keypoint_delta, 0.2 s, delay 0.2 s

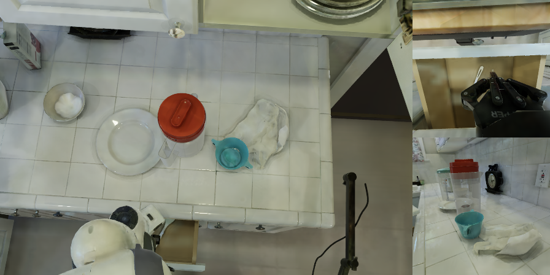R -202 1287 16, -1 99 -14, -100 0 10, 4. Camera 1378, 0 96 27, 100 0 0

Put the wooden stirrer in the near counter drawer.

R502518495490501515499500513
